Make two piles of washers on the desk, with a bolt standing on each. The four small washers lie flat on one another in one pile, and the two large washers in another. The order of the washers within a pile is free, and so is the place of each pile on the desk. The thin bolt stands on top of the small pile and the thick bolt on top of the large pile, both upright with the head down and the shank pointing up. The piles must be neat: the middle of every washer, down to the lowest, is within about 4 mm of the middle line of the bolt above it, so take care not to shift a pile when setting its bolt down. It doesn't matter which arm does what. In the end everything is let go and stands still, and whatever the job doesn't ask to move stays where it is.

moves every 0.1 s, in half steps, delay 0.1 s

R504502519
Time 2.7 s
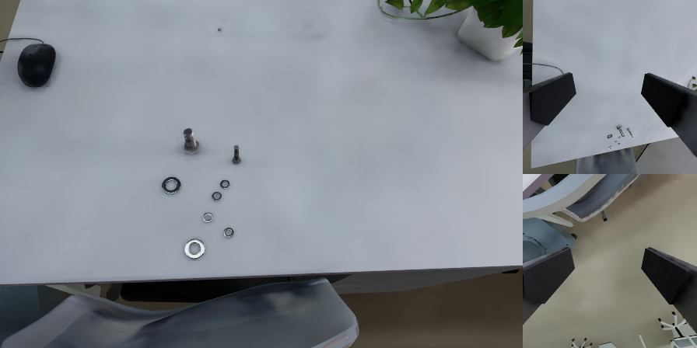C566 R466608207501600499589498455087e435574141 L407603409530594513588467535088e314547448

R508506535
R513510572504504500489
R520514600507506498489
R521518619508506497490
R522520626510508495493
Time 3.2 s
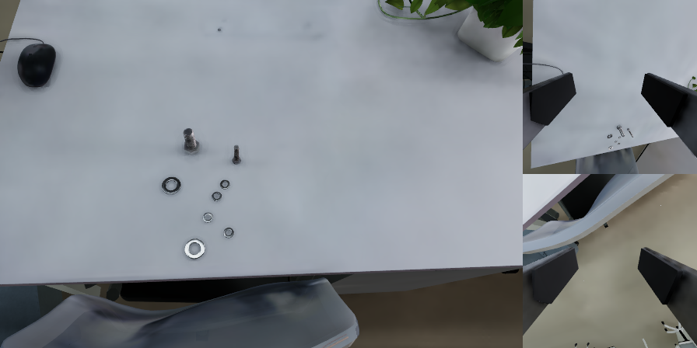C566 R469610223503600501588498452075e438577154 L407603409530594513588467535088e314547448

R521522630513508494492
R520526627513510494493
R518532625512510496491
R517536624510508495493
R517548618510508495492
